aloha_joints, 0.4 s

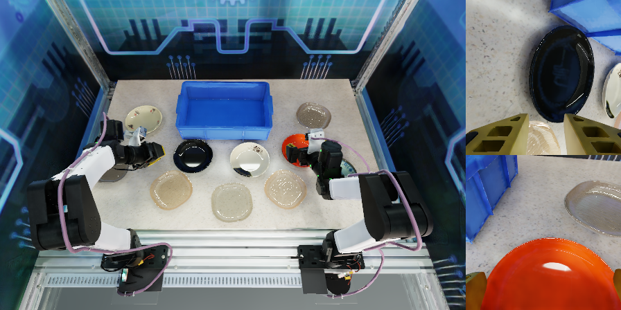R joints 5 89 21 43 -5 -5, 379 -260 74, 89 16 -42, 19 -98 3, 96. L joints 9 85 47 -28 38 -18, 320 254 87, 41 -54 -73, 16 -75 65, 28. Camera -113 0 846, 50 0 -87, 0 -100 0
[0.161, 1.487, 0.820, -0.488, 0.656, -0.313, 0.30, 0.086, 1.554, 0.367, 0.749, -0.084, -0.084, 1.00]

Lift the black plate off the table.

[0.152, 1.496, 0.849, -0.530, 0.684, -0.315, 0.29, 0.086, 1.554, 0.367, 0.749, -0.084, -0.084, 1.00]
